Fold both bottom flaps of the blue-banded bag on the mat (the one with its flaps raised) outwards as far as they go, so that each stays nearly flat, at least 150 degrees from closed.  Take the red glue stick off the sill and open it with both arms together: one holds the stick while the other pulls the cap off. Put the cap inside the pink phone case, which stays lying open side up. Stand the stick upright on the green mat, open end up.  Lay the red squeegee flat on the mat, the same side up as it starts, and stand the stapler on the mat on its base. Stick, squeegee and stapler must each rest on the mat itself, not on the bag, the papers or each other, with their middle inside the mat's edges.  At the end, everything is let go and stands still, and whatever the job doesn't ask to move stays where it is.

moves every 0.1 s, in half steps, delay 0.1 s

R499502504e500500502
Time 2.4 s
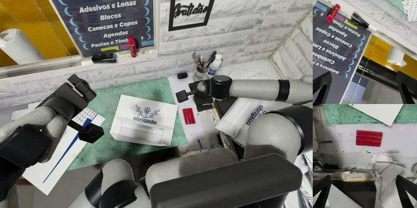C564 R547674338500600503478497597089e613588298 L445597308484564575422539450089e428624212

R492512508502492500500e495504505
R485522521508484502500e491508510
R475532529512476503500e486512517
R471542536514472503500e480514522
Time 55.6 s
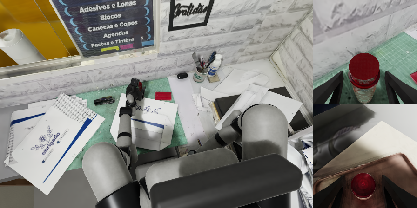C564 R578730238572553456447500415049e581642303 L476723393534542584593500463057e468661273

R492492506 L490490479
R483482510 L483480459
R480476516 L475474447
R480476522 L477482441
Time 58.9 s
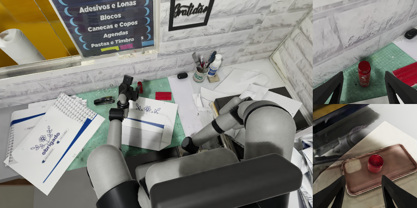C564 R570720250572553455447500415049e578633311 L471699380534541585593500463057e459666252

hold
hold
hold
hold
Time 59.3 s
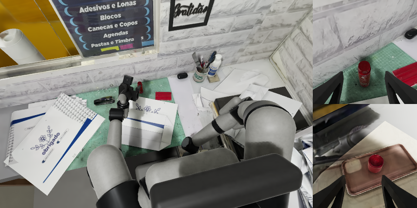C564 R570720250572553455447500415049e578633311 L471699380534541585593500463057e459666252

done
